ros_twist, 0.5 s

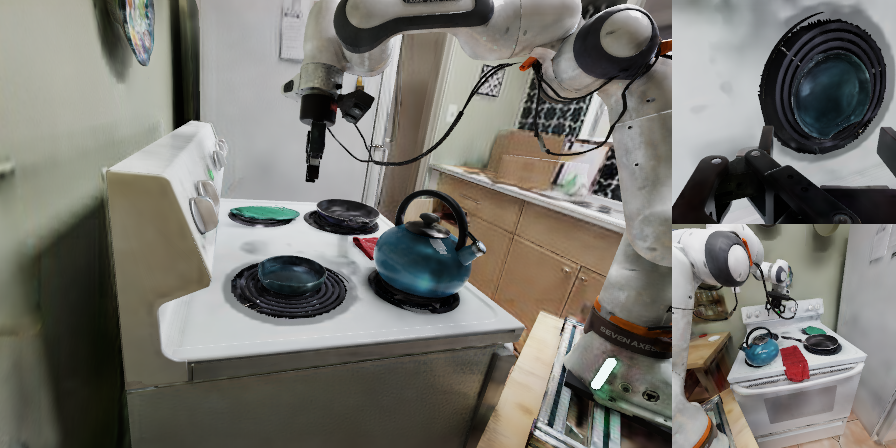R 565 330 182, -20 20 -96, -70 66 28, 77. Camera 104 813 320, 59 -74 -32, -75 -65 13

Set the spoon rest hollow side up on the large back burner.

twist: {linear: {x: 0.000, y: -0.001, z: 0.003}, angular: {x: 0.00, y: -0.01, z: 0.00}}
gripper: {position: 0.088}
